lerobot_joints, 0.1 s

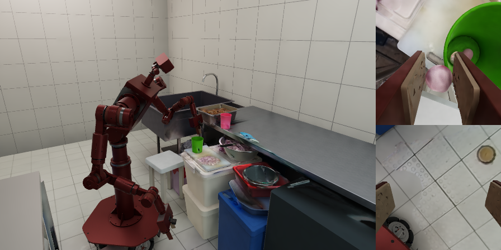R joints 118 -76 -86 -77 19 53 -9, 429 -398 -139, 33 2 -94, 0 -100 -3, 74. L joints 28 64 -58 -116 -36 106 -19, 527 391 158, 26 -12 -96, -42 -91 0, 20. Base. Head 32 58. Camera 642 -1483 908, -10 93 -34, 99 11 0
{"right_j1.pos": 117.9, "right_j2.pos": -76.4, "right_j3.pos": -86.0, "right_j4.pos": -77.1, "right_j5.pos": 19.3, "right_j6.pos": 53.1, "right_j7.pos": -8.9, "right_grip.pos": 100, "left_j1.pos": 27.7, "left_j2.pos": 63.8, "left_j3.pos": -58.0, "left_j4.pos": -116.2, "left_j5.pos": -36.2, "left_j6.pos": 105.8, "left_j7.pos": -19.4, "left_grip.pos": 27, "forward.pos": 0.0, "left.pos": 0.0, "turn_left.pos": 0.0, "pan.pos": 31.9, "tilt.pos": 57.9}

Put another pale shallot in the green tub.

{"right_j1.pos": 117.9, "right_j2.pos": -76.4, "right_j3.pos": -86.0, "right_j4.pos": -77.1, "right_j5.pos": 19.3, "right_j6.pos": 53.1, "right_j7.pos": -8.9, "right_grip.pos": 100, "left_j1.pos": 21.0, "left_j2.pos": 69.9, "left_j3.pos": -52.2, "left_j4.pos": -113.0, "left_j5.pos": -38.3, "left_j6.pos": 115.9, "left_j7.pos": -25.7, "left_grip.pos": 23, "forward.pos": 0.0, "left.pos": 0.0, "turn_left.pos": -0.2, "pan.pos": 31.8, "tilt.pos": 57.9}
